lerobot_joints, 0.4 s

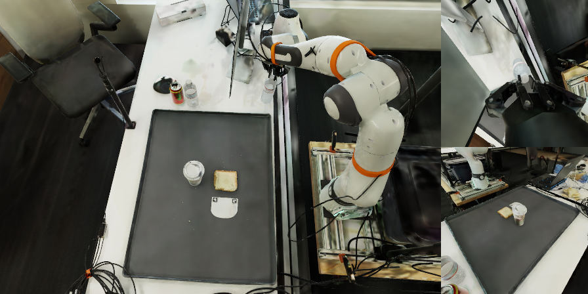R joints -24 16 -40 -114 14 126 -131, 294 -519 217, 1 -1 -100, -87 49 -1, 26. Camera 473 392 1272, 3 -45 -89, -100 -6 -1
{"j1.pos": -23.5, "j2.pos": 16.2, "j3.pos": -39.6, "j4.pos": -113.9, "j5.pos": 14.5, "j6.pos": 126.3, "j7.pos": -130.6, "grip.pos": 30}

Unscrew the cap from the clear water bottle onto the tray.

{"j1.pos": -22.7, "j2.pos": 13.4, "j3.pos": -40.3, "j4.pos": -112.9, "j5.pos": 11.0, "j6.pos": 122.2, "j7.pos": -127.5, "grip.pos": 17}
